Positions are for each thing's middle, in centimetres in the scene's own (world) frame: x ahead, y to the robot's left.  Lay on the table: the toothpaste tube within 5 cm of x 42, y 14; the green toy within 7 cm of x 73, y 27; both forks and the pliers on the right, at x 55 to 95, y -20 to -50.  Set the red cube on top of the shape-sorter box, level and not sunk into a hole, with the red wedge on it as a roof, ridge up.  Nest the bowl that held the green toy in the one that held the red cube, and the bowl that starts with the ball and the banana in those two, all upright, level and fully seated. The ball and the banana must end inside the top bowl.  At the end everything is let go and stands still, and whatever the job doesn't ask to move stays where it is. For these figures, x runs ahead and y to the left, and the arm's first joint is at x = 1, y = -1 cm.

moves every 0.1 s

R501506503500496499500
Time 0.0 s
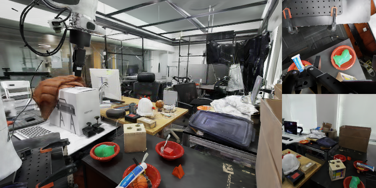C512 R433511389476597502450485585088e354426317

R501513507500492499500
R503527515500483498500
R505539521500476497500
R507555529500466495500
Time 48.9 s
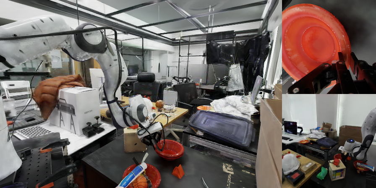C512 R523624437537593502407537492015e442479395

R503499502
R503500501501499499518
R501501500501500499518
R501501500501500500518
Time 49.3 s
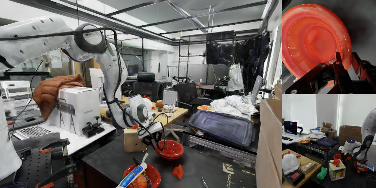C512 R523624437539592503408539492028e442479396

R501500500501500500510
hold
hold
hold
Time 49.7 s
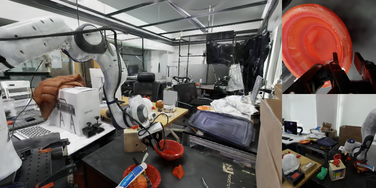C512 R523624437539592503408539492033e442480396

hold
R495495498
R490490496
R487482495
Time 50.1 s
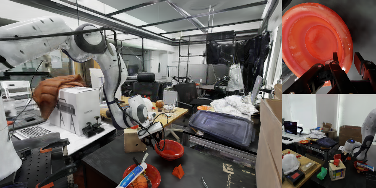C512 R523624438539592504408539492033e442479396

R484474493499499502500
R490471487498495505500
R497470481497490508500
R509473468496482513512
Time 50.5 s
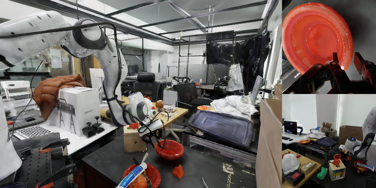C512 R523619437536593505408536488034e444475390

R520476458495476516512
R533477449494471519521
R530480461496476514512
R535482462495472515510
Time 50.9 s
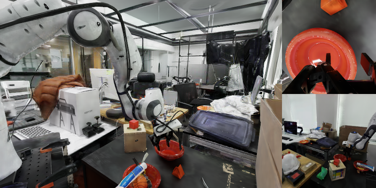C512 R533614421519598506408520467056e457472365

R533489466493470515510
R535493468491467517509
R536497472492470516514
R535500475493473514505
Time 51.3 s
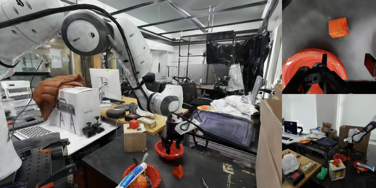C512 R542611408503600499419501441069e462477354

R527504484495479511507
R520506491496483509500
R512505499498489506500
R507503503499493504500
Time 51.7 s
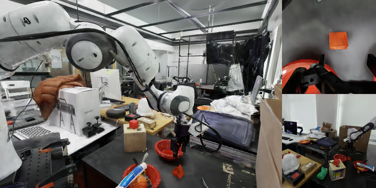C512 R548613403496600494428493431074e463486354

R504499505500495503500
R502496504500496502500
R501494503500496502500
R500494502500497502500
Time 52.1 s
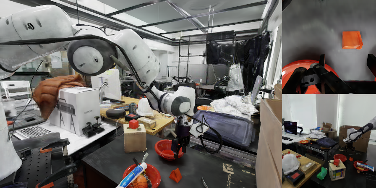C512 R549614404495600494430492429074e464488355

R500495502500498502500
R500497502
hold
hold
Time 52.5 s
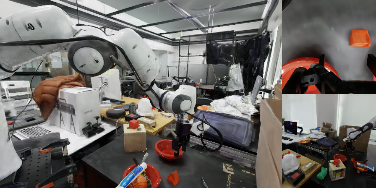C512 R549612404494600494431491428074e464488355

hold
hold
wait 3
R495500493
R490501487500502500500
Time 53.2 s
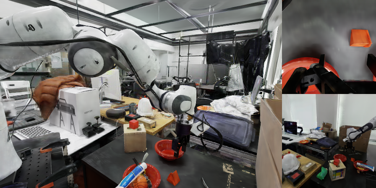C512 R549613404494600494431491428074e464488355

R480502476500503500500
R472502465500505499500
R471501464500505499500
R471498465499506498500
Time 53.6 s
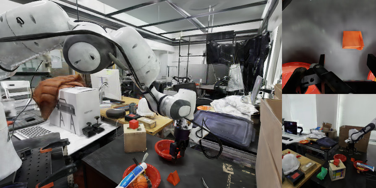C512 R544616398492600496429492430074e464486351

R477504474498505498500
R481513482498503498500
R485526488498502498500
R489537491498502497500
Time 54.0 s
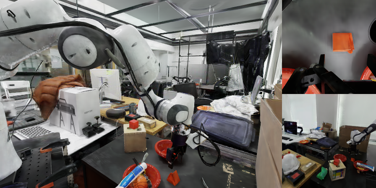C512 R540621394491600496428491431074e464485348

R493541492498502497500
R495542494498502497500
R500535495498502496500
R504527496498502496500
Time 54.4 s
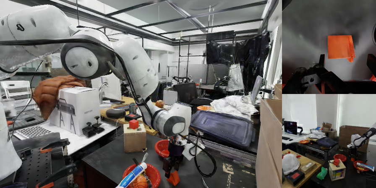C512 R536632393490599496428490431074e465491349

R507516497498502496500
R507508497498502496500
R507504497498501496500
R506502497498501496500
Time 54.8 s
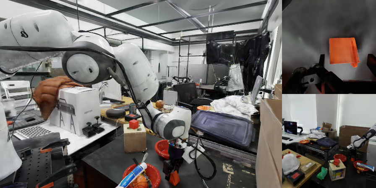C512 R537635393490599496428490432074e465493350

R505502497498501496500
R505502496498501496500
R503502497498501497500
R501502498
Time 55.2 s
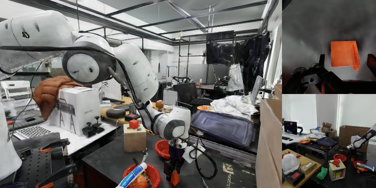C512 R538635392493600495427491432074e465494350

hold
hold
hold
hold
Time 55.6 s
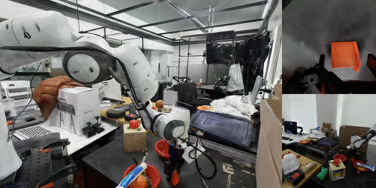C512 R538635392494600494427491432074e465494350

hold
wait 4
R499499500500500500460
R499499500500500500460
R499499500500500500460
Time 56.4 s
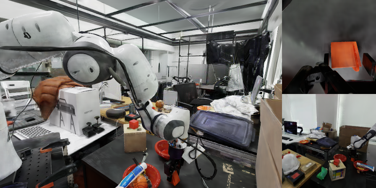C512 R538635392494600494427491432056e465494350

R499499499500500500460
R499498499500500500460
R499498499500500500460
R496492498500500500460
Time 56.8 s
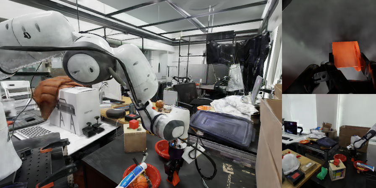C512 R538635392494600494427492432046e465493350

R492485497500500500460
R491477500
R490471503
R484463516
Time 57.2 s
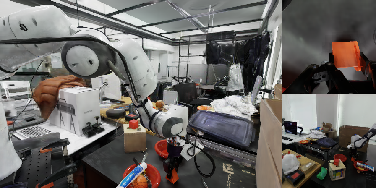C512 R537631393494600494427492432046e464489350

R477458528500499501490
R466451545
R458446556500497501490
R452443562499497501490
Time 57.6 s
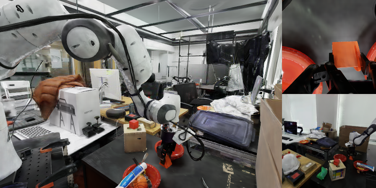C512 R529620406495600496428493431046e462478354

R449441563499497501490
R449441562
R449441560498499502490
R449441559498499502490
